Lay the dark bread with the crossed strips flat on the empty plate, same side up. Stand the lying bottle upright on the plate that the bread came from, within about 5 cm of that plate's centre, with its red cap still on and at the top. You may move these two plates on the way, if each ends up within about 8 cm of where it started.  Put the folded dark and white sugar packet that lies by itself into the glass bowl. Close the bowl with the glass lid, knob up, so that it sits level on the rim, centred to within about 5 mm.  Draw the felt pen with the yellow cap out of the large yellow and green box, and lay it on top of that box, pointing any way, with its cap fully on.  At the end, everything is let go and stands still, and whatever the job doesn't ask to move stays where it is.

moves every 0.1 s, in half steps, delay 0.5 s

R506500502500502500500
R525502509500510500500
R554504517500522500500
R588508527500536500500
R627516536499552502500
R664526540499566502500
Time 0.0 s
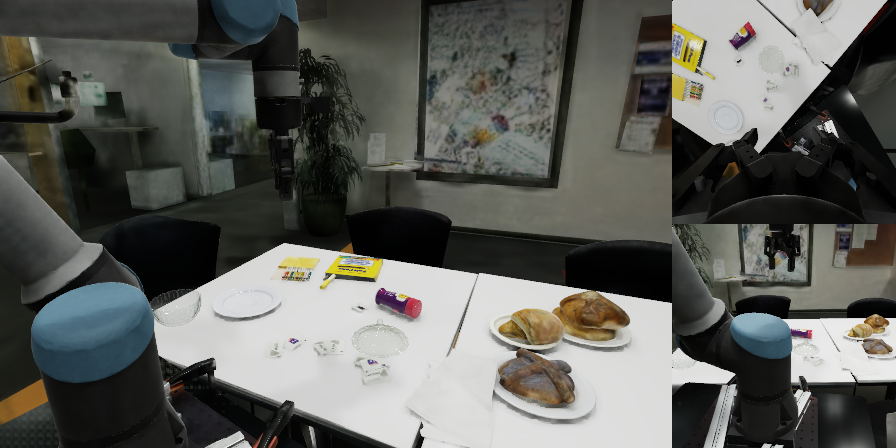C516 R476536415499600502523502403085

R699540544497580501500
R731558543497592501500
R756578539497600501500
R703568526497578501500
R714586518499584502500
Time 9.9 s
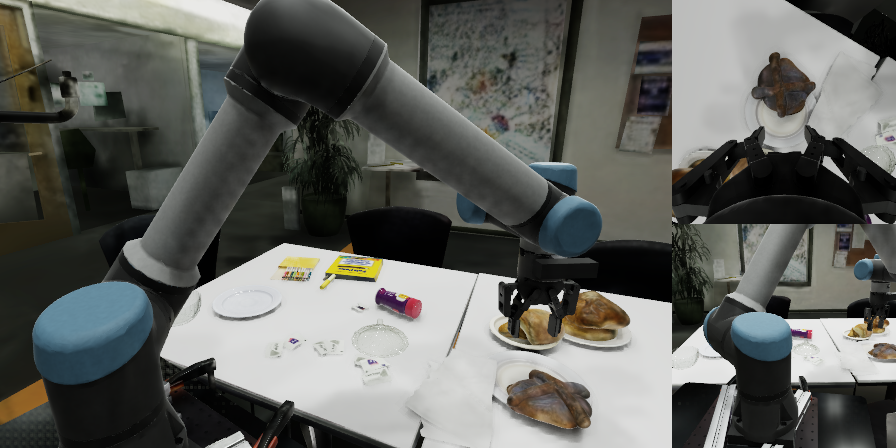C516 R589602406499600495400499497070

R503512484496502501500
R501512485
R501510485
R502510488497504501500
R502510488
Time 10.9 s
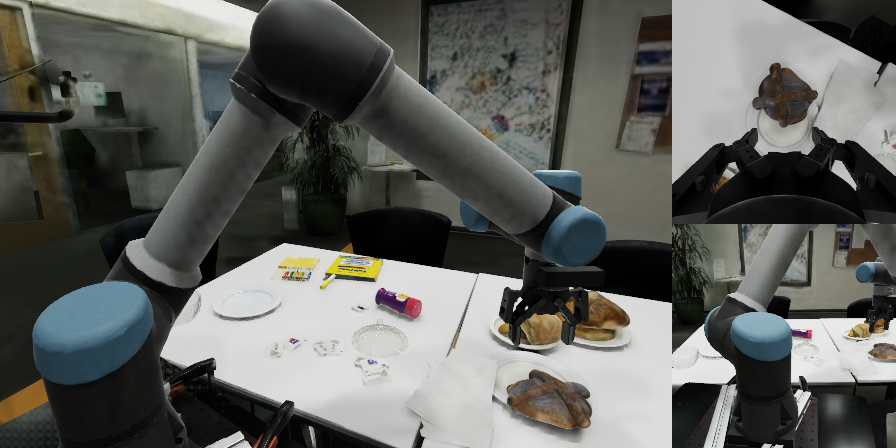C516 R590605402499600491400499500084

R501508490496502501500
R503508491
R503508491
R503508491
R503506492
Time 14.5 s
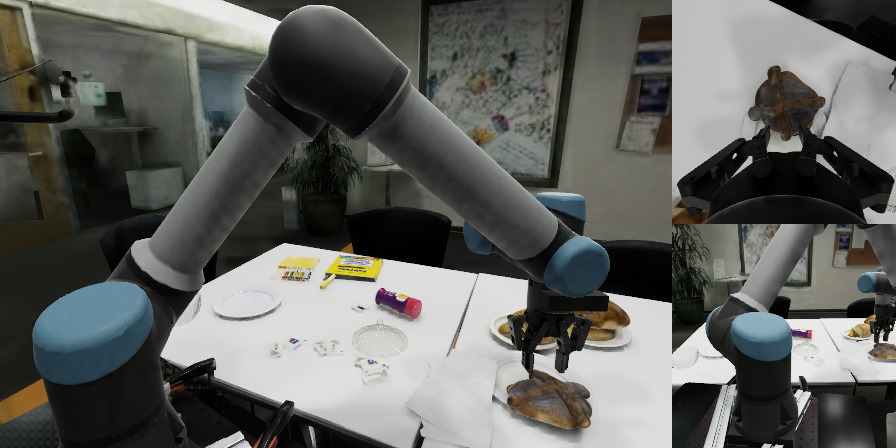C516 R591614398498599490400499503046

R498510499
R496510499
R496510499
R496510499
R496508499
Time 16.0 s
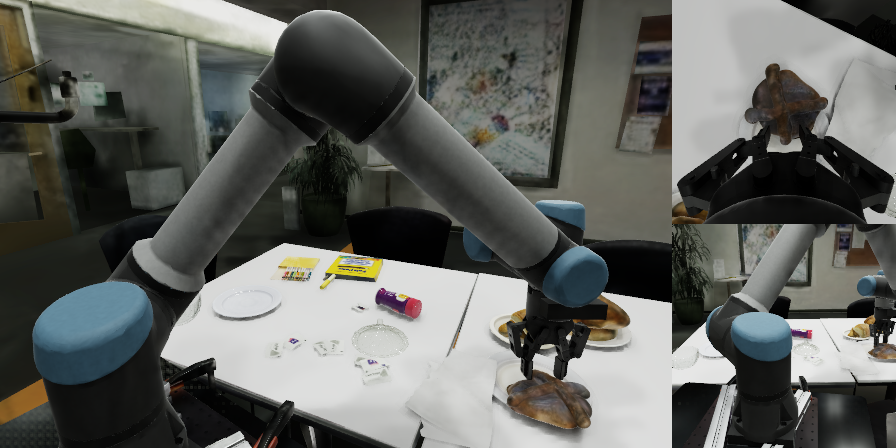C516 R590617397498599490400498503040

R502498501501500498485
hold
hold
hold
hold
hold
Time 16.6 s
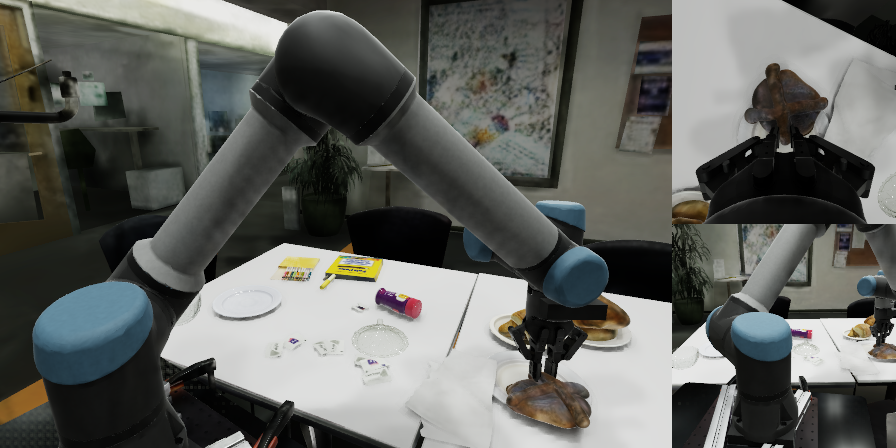C516 R590617398497599490400498503015

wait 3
R500486500
R500476500
R500464500503500499490
R500456500507500498490
R502452501511500498490
R503458499511500498490
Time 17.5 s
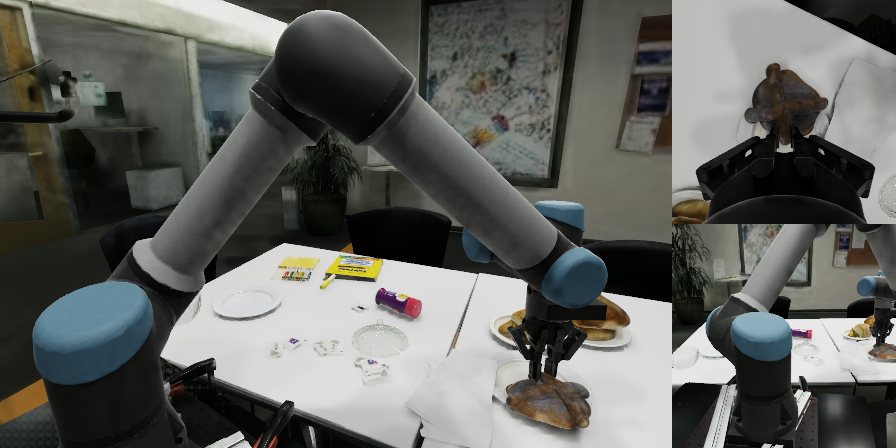C516 R590618398498599490400498503015

R503458499511500498490
R503458499511500500490
R501454498511500500490
R501454498511500500490
R501452498507500498490
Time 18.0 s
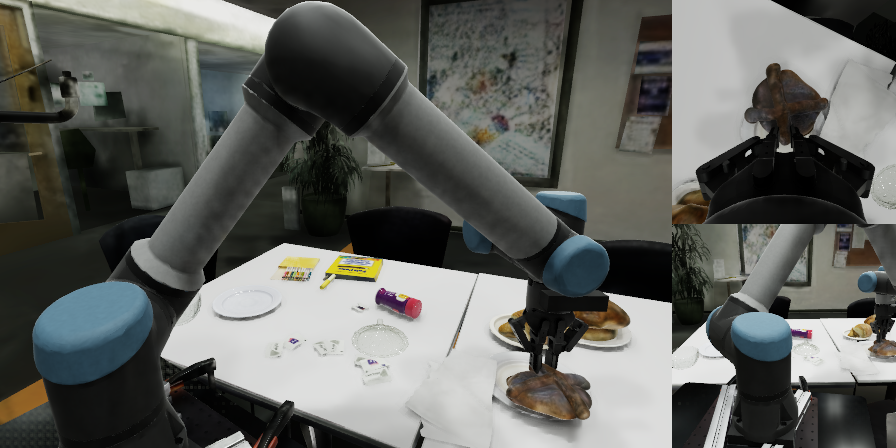C516 R590613398498600492400499503015

R503452499
R501452498
R503450499
R503456499
R504466499
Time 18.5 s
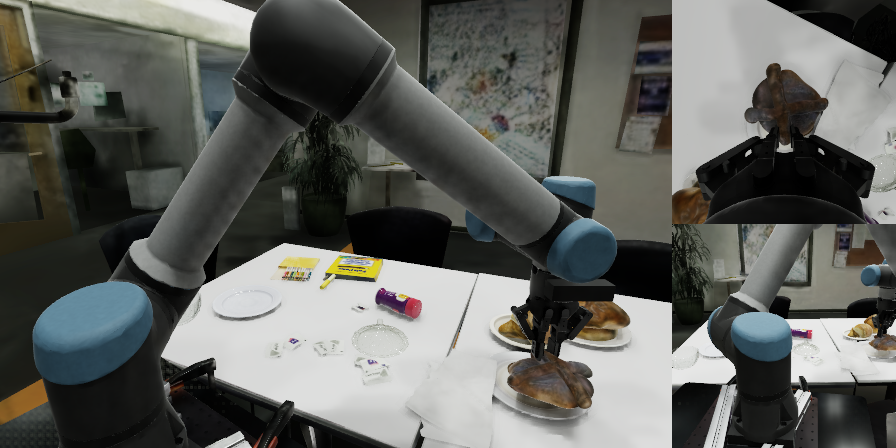C516 R590606398499600498400499503015

R504478499
R504486499
R504492499
R504494499
R504494499
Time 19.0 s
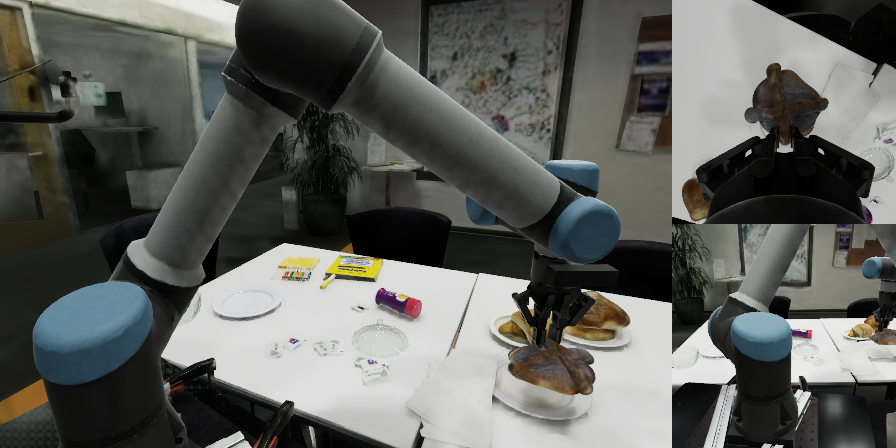C516 R590600398499600500400499503015

R504494499
R504496499
hold
hold
hold
hold
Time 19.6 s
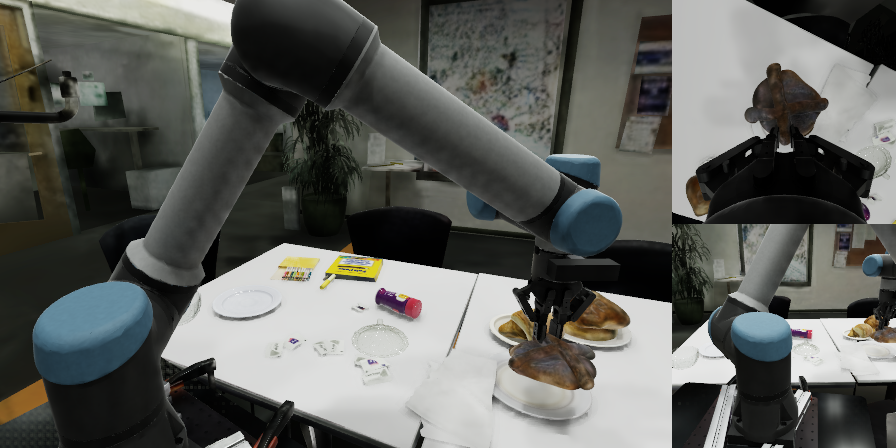C516 R590598398499600500400499503015

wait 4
R492502512502496501490
R475504548502484501490
R447504602502466501490
R408506667500442500490
R363506728500420500490
R380504693500432500490
R338506727500416500490
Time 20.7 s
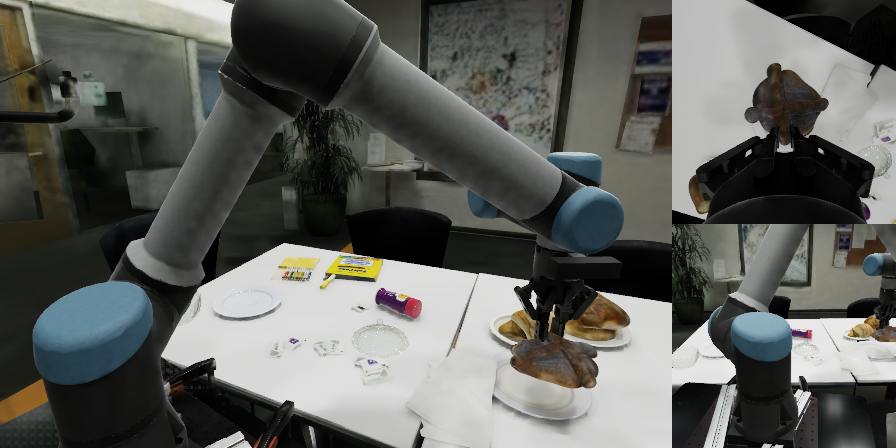C516 R590597398500600500400500502015

R372504667500436500490
R321506704500416500490
R357504655500434500490
R295506693500412500490
R336504648500432500490
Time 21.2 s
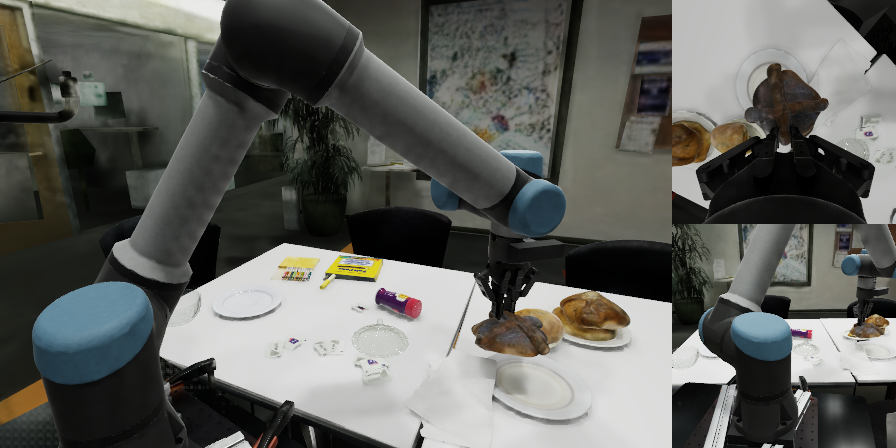C516 R577598422500600500403500474015

R270506680500408500490
R317504635500428500490
R248506658500406500490
R302504617500426500490
R234506631500404500490
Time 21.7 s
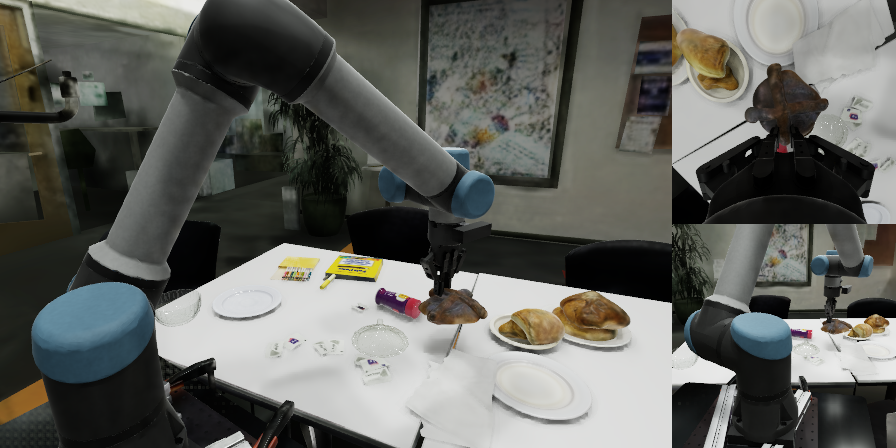C516 R554599450499600500421499439015

R293506595500426500490
R230508600501406498490
R291506571501428498490
R236506571501410498490
R297504548500432500490
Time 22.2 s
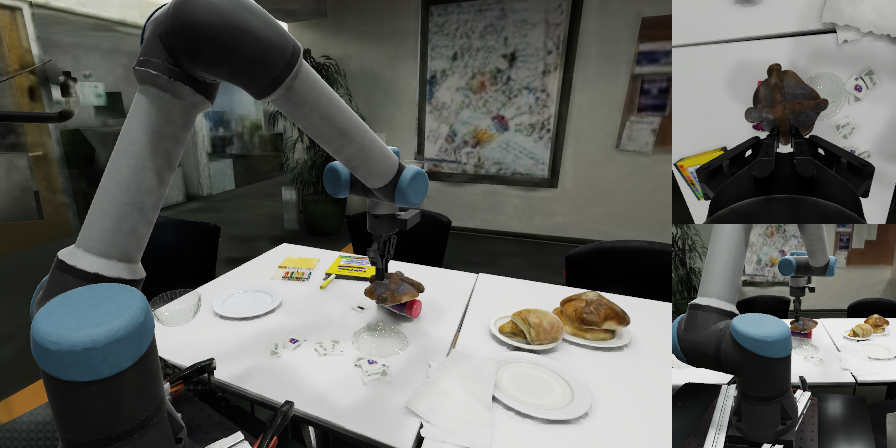C516 R522600473499600500454499411015

R250506542500416500490
R223508528500406500490
R273506518500424500490
R263506506500420500490
R276506494500424500490
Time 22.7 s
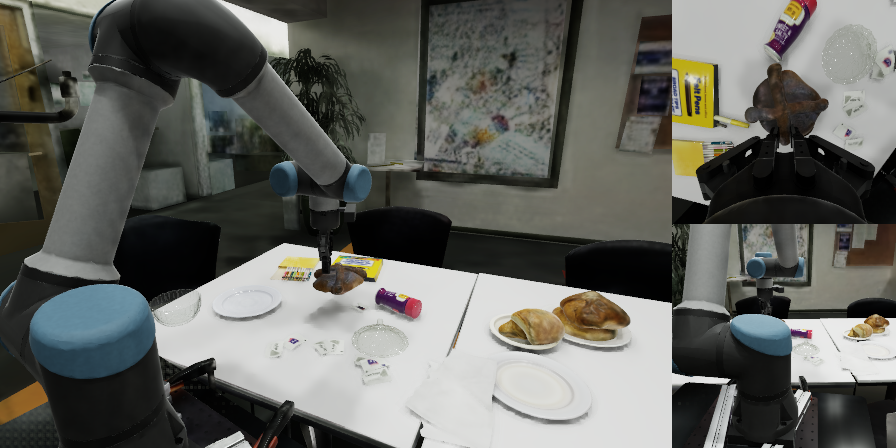C516 R491601486500600500491500400015

R295506486500430500490
R336504483500444500490
R389502484500462500490
R434502490500478500490
R464500494500488500490
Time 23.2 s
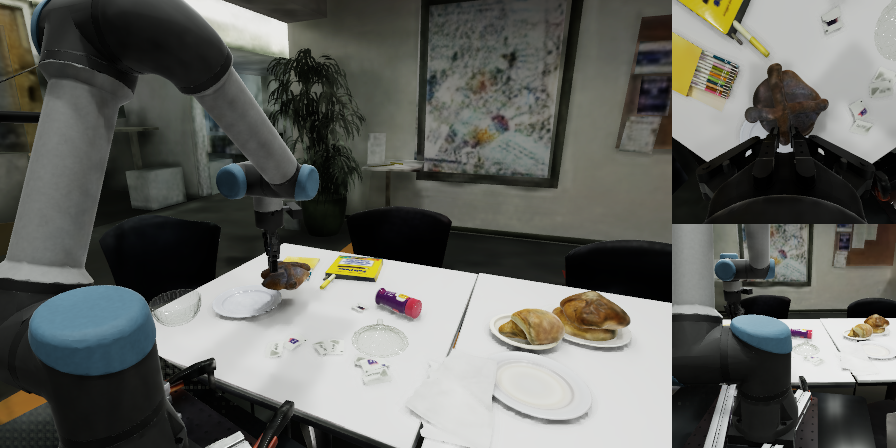C516 R451602491500600500537500407015

R482500496
R491500497
R494500498
R496500499
hold
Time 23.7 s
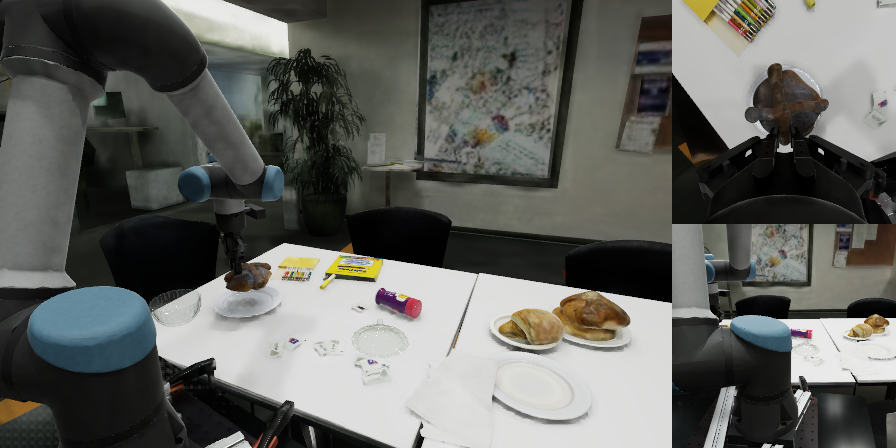C516 R429602490500600499560500420015

hold
hold
hold
R503512499
R503524499
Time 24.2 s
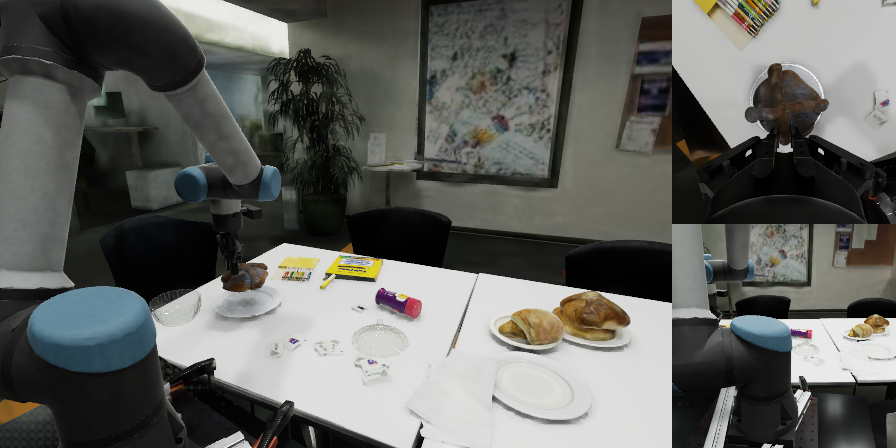C516 R427602489500600499562500421015

R503536499
R503542499
R503548499
R503552497
R503554497
R503548497
R503550497
R503548497
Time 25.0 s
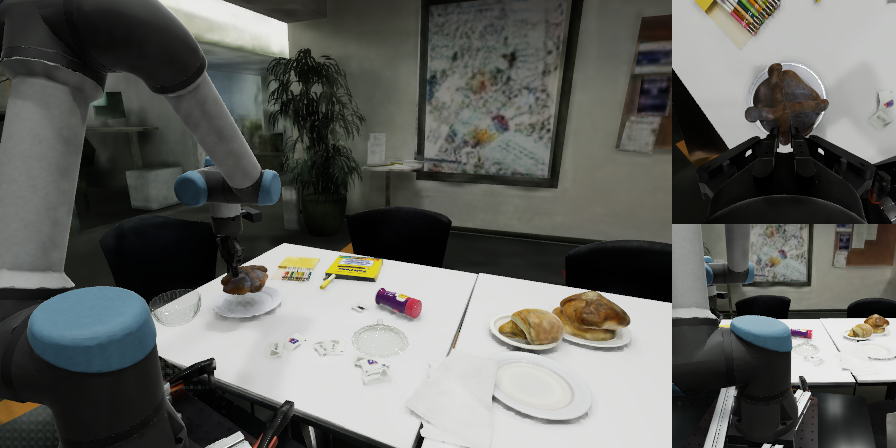C516 R427605490500600500562500421015

R503546497
R503540499
R501534498
R501526498
R501520496
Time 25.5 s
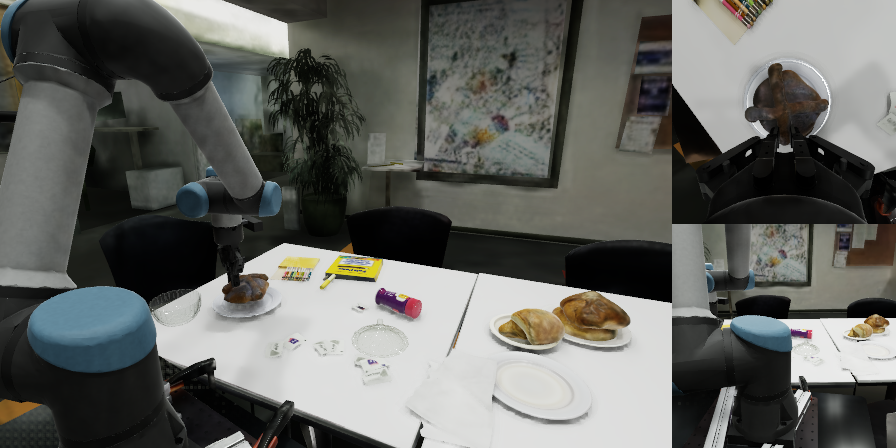C516 R428611489500600500562500421015

R501514496500500500536
R501512496500500500536
R501510496500500500536
R501510498497500501536
R501508498497500501528
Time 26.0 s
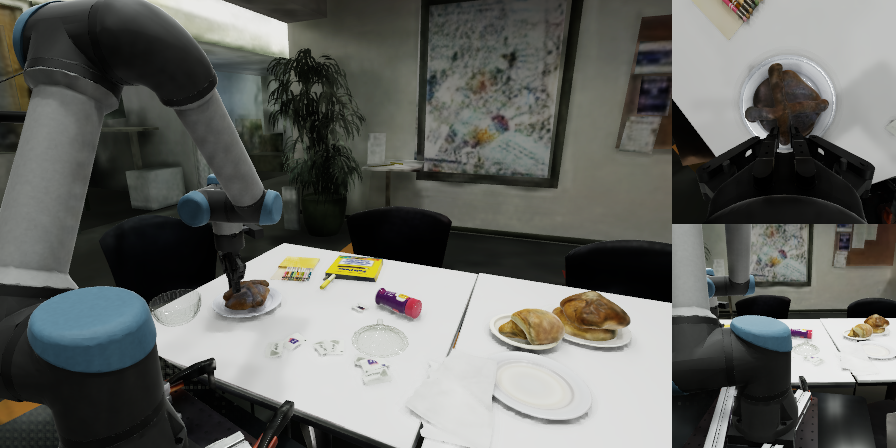C516 R428616490500600500562500421015

R503506499497500501513
hold
hold
hold
hold
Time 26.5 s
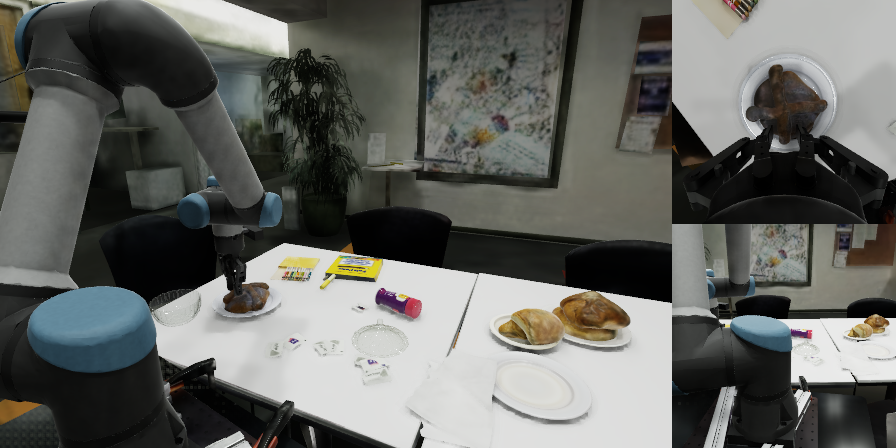C516 R428617489500600501562500421044

hold
hold
hold
R498486499
R498474499
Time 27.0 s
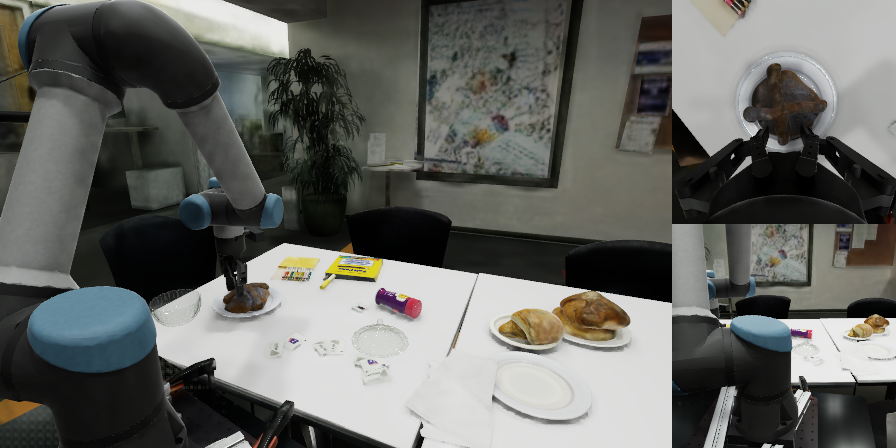C516 R428617489500600499562500421051

R498462499
R499462502
R499456502
R499454502
R499450502
R499456502
R499466502
R499476502
R499484502
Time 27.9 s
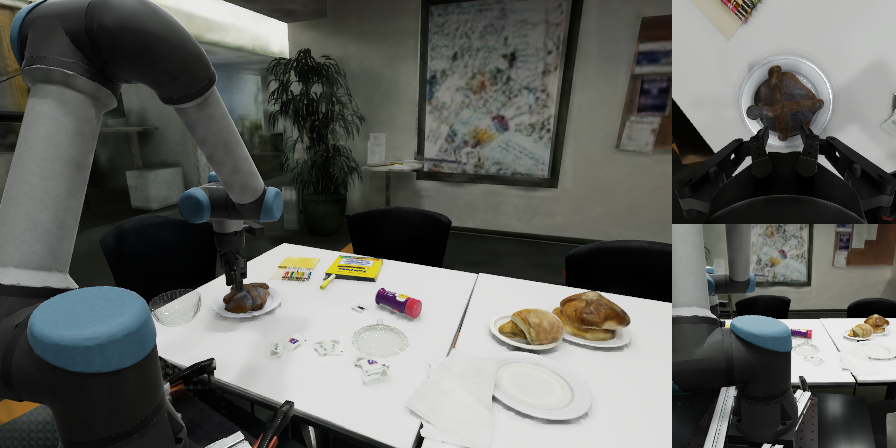C516 R428613489500600499562499421051

R499488502
R499492502
R499496502
hold
hold
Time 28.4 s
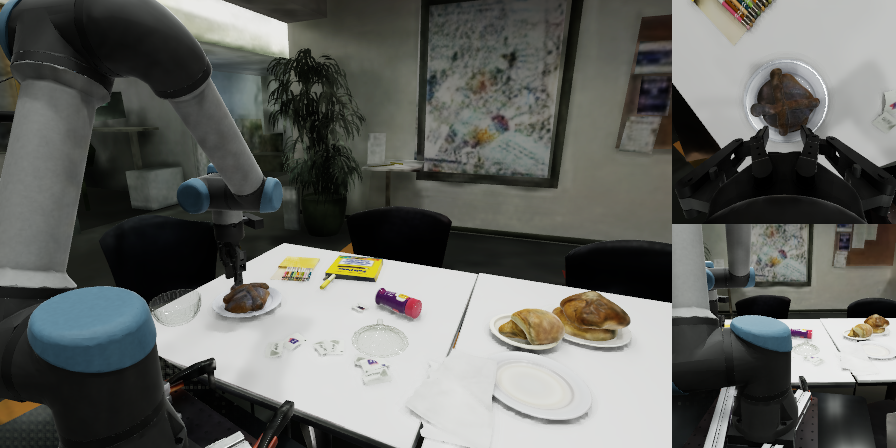C516 R428609489500600499562499421051

hold
hold
R508502507
R531504526500492500500
R568508553500482500500
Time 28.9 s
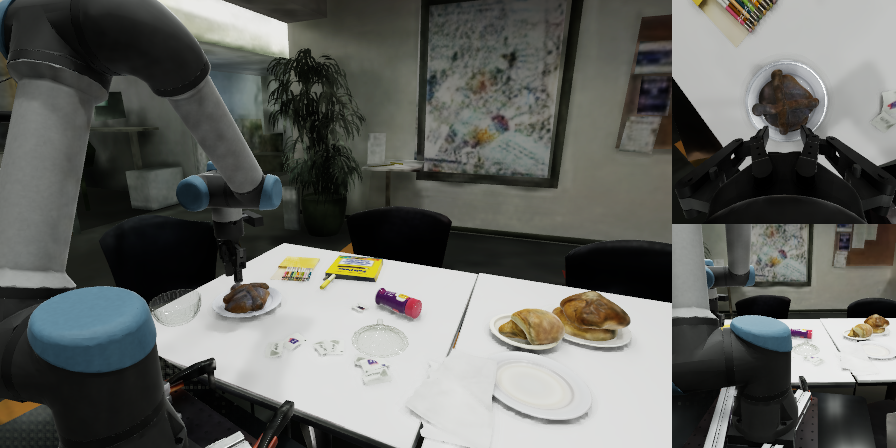C516 R428607489500600500562500421051

R611516581500472500500
R656522605498462499500
R694530619498454499500
R724536623498448499500
R680532591498458499500
R691538584498458499500
R693540572497458501500
R696542562497458501500
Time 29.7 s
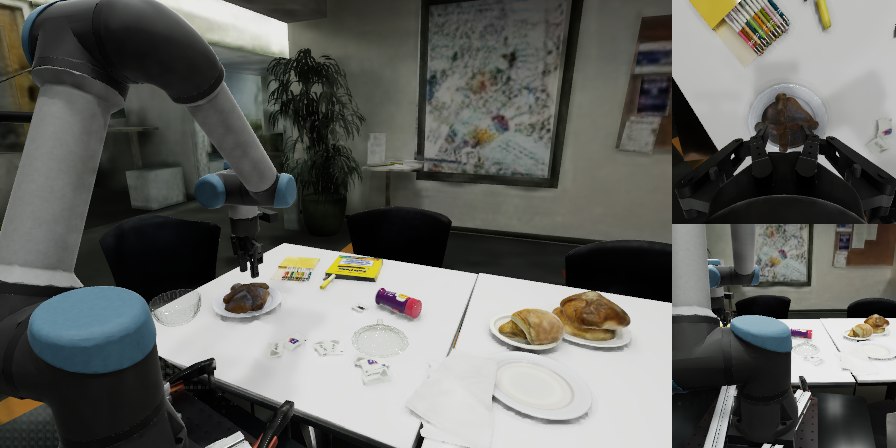C516 R437607497500600501568500427051

R683542551497462501500
R647536534497470501500
R599528520497480501500
R559522508497488501500
R531516502499494502500
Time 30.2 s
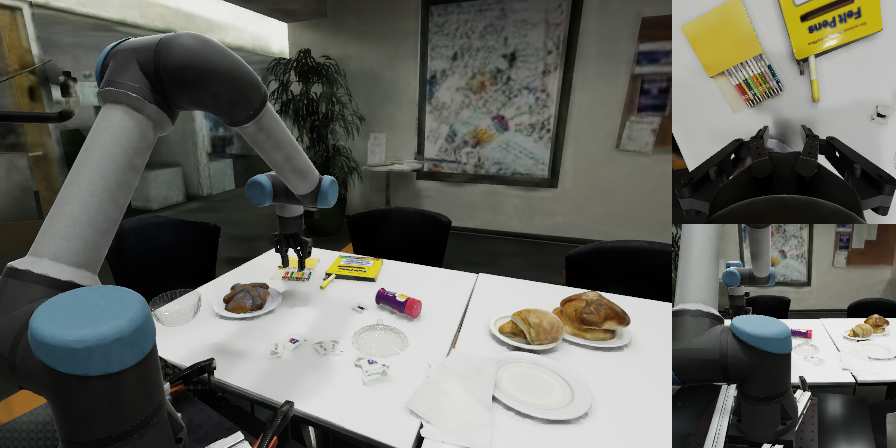C516 R469611514500600501585500447051

R515514499
R508512496
R503512497
R503510497
R501508498
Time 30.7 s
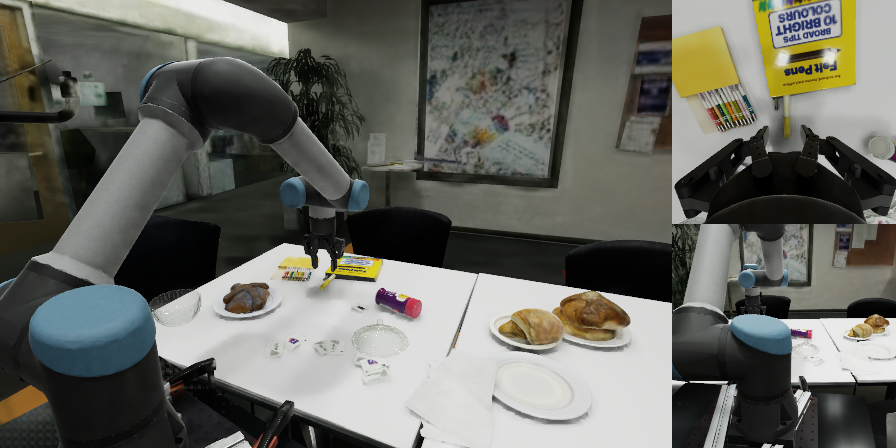C516 R488615520500600500591500459051

R501504498
hold
hold
hold
hold
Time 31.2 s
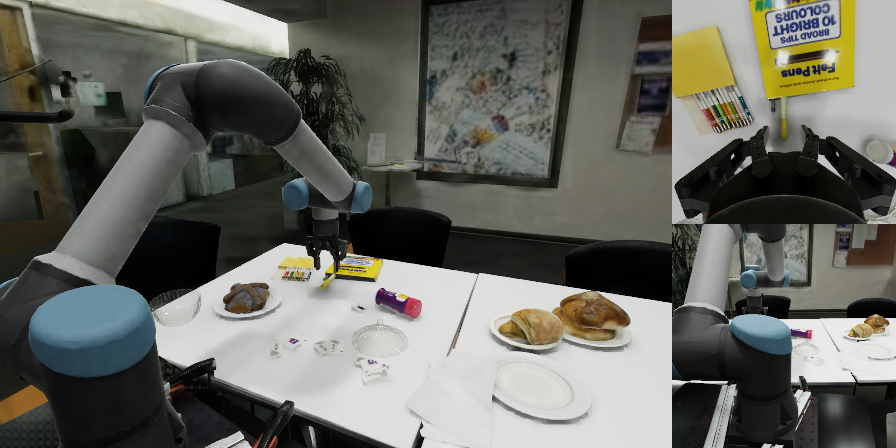C516 R490616520500600500592500460051

R499510504500500500479
R499522508500500500479
R500532513500502500479
R500532513
R499538510500502500490
R499540508
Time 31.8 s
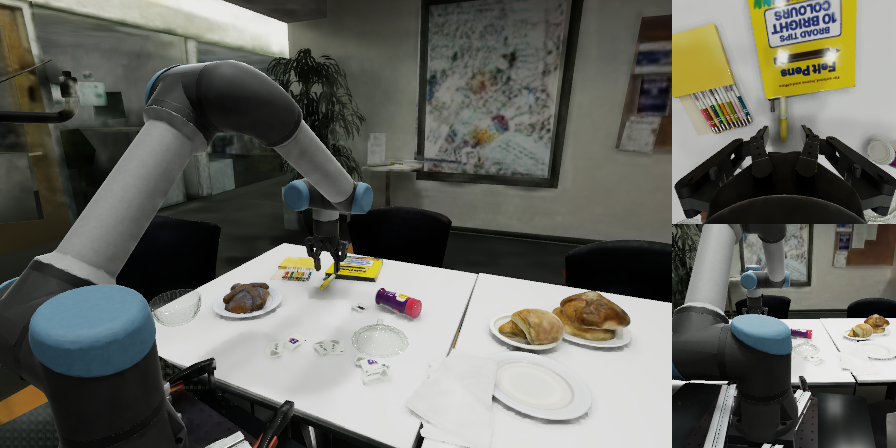C516 R490616520499600500592501460051

R498538506
R499534504
R497528503
R497518501
R497512501
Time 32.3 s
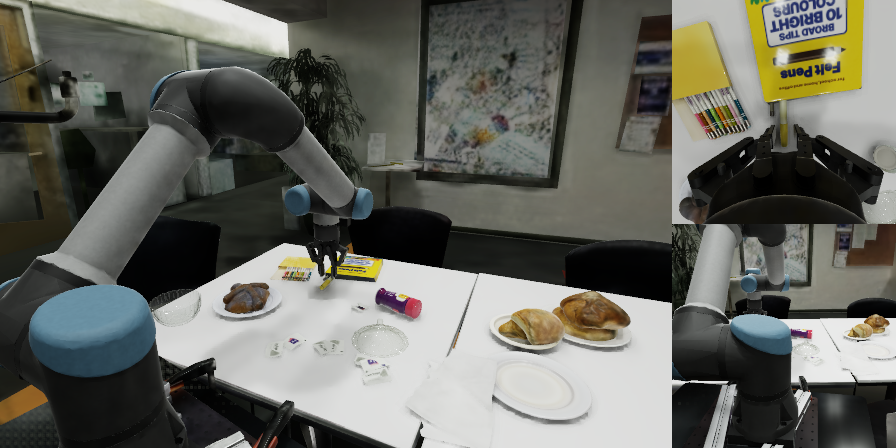C516 R490620521499600500591501460030

R497506501
R497504501
R497502501498500499470
R497502501498500499470
R497500501500500500470
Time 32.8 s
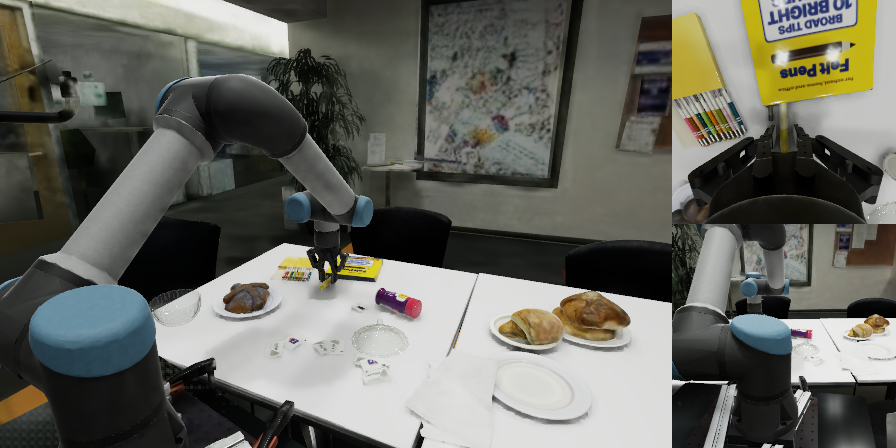C516 R490625522499600500591501459029

hold
R500500500500500500482
R501500498500500500486
R501500498500500500486
R501500498500500500486
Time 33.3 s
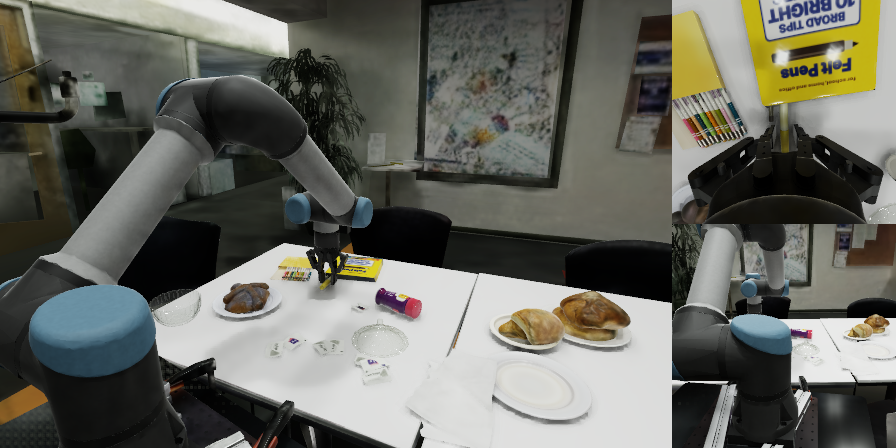C516 R490626522499600500591500459023

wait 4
R499500496497500501490
R496500492495500502490
R491500482
R488500473
R485500463
R482500455
R485500463
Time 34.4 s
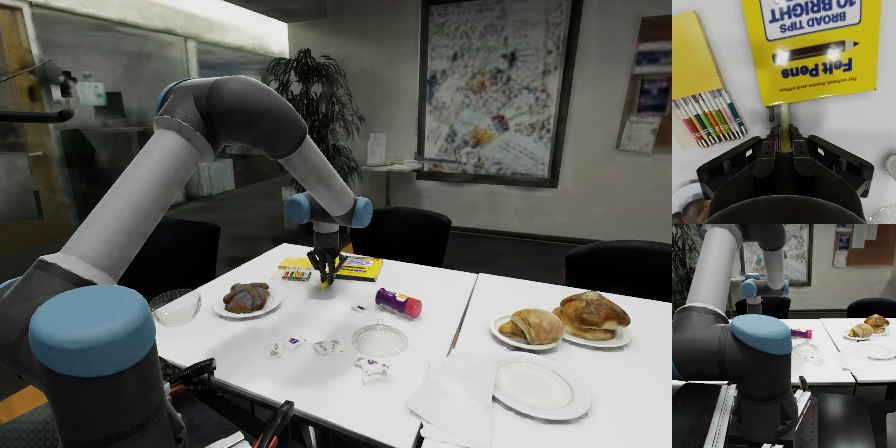C516 R490626522500600500591500459014

R484500461
R484500461
R487500466
R487500466
R488500466
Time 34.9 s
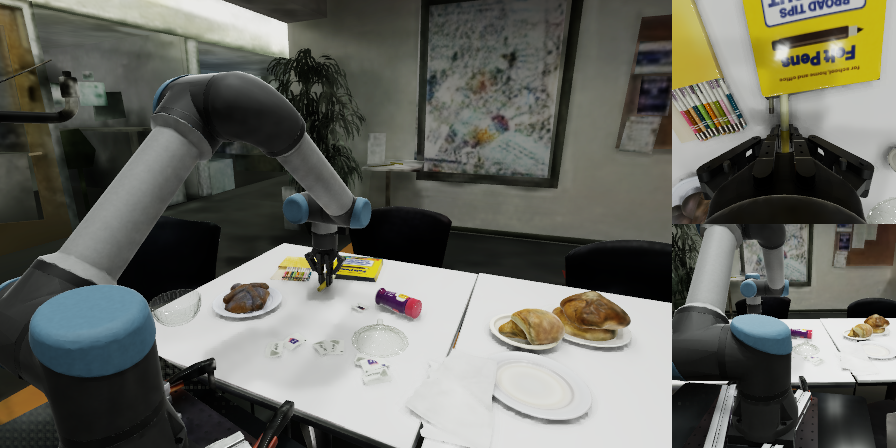C516 R488626518499600498591500459014

R488500468
R490500473
R491488478
R494476481
R495470485
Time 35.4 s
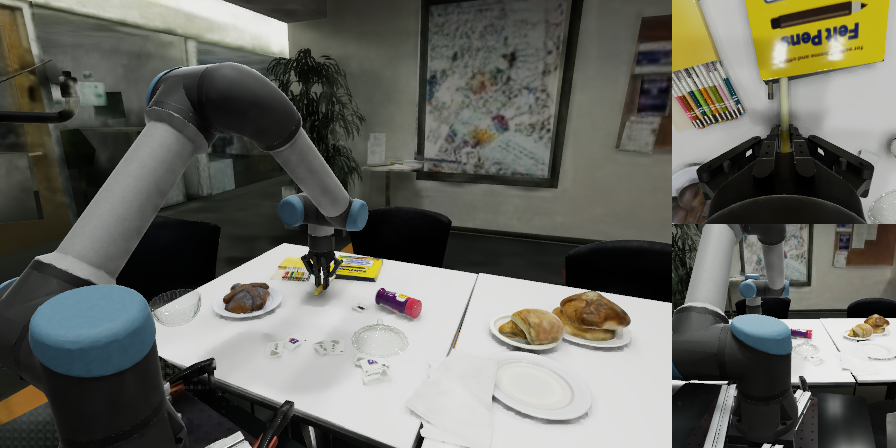C516 R486626514499600498591501459014

R498460489
R499454491
R500448494
R501458496
R501468496
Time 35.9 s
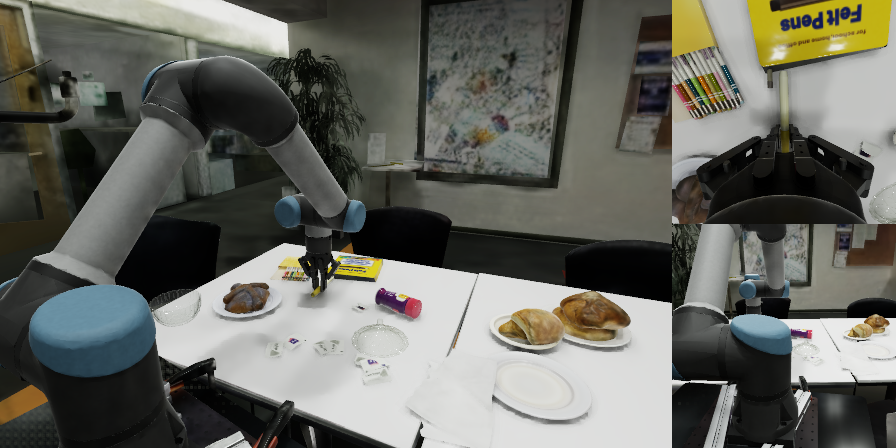C516 R484625509498600498591501459014

R503478499
R503484499
R502488501
R504490501
R502490501
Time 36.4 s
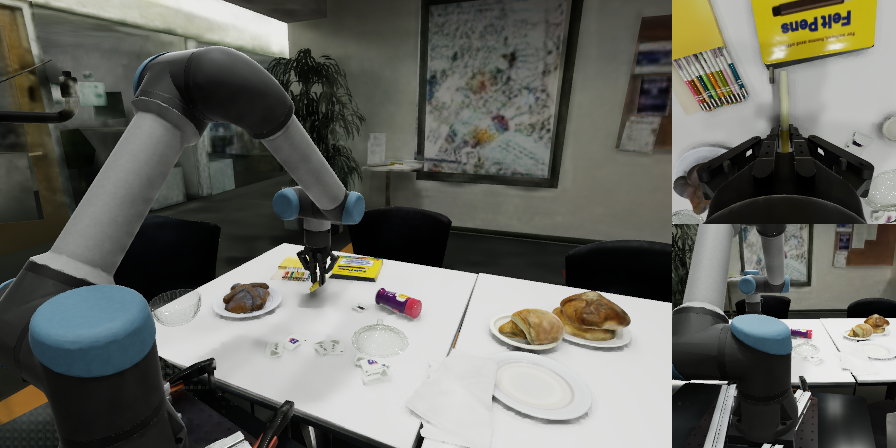C516 R484620508498600497591501459014

R502494501
R502496501
hold
hold
hold
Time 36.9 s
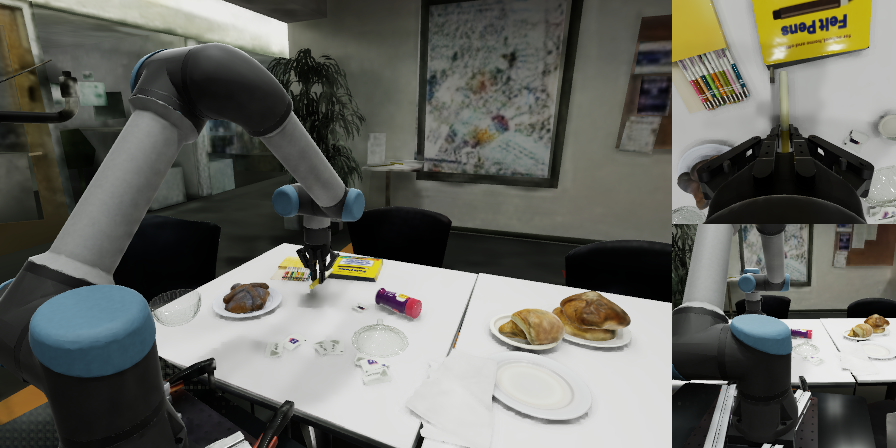C516 R484619508498600497591501459014

hold
R504502508
R517500525
R537500551
R557502579
R576504605
R591506623
R599508630
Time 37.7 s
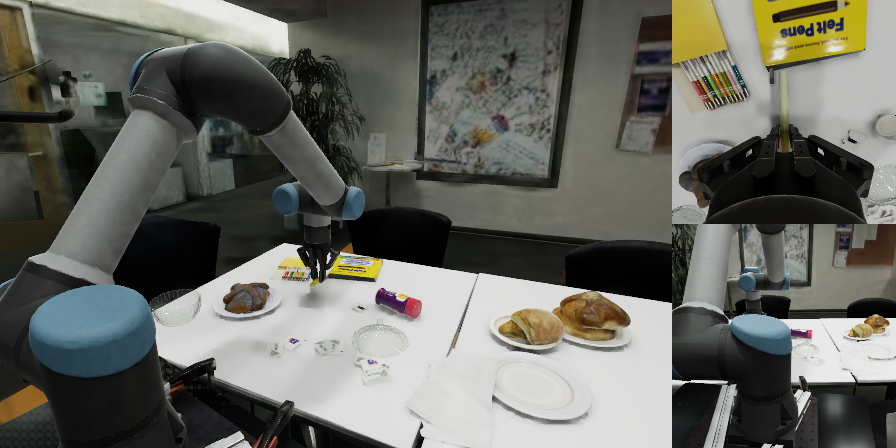C516 R484617508499600498591500459014

R599510628
R594512620
R585512604
R568514583
R551514560
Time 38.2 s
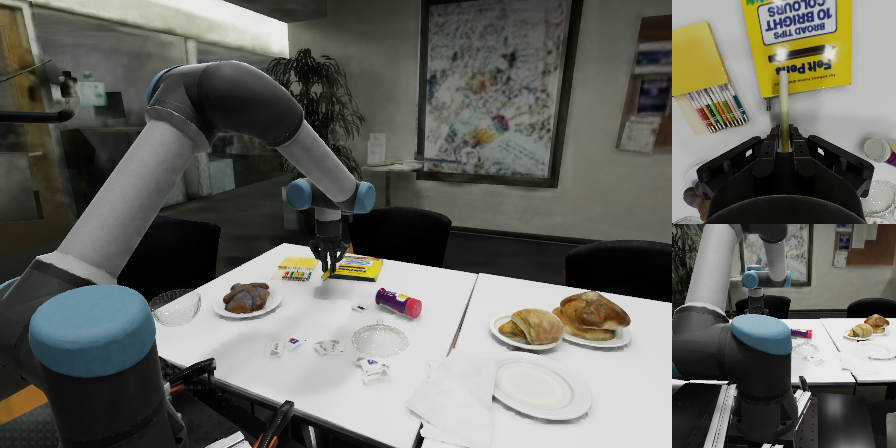C516 R491616519499600498591500459014

R532514537
R518512521
R509512510
R503512503
R502512501
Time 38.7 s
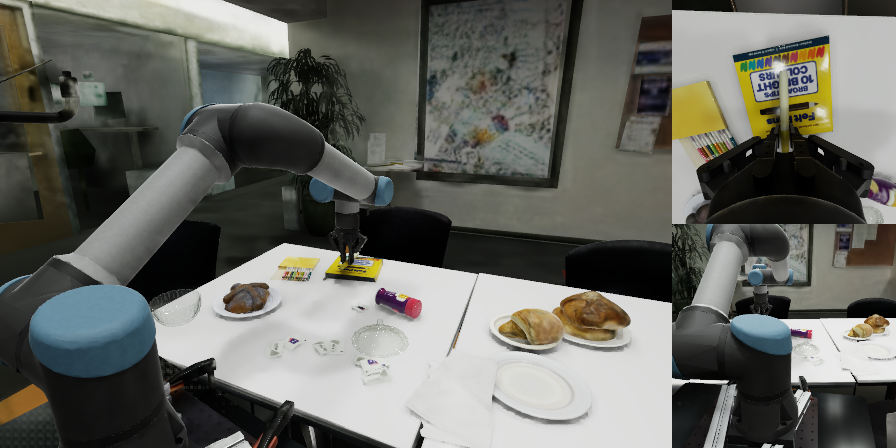C516 R507616538499600498591500459014

R500512500
R500512500
R498510499
R498506499
hold
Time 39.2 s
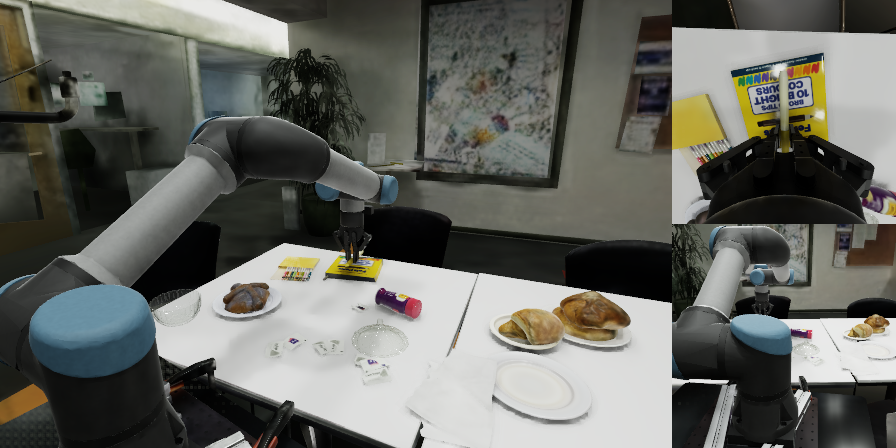C516 R510616542499600498591500459014

hold
hold
hold
R500506500
R500514500
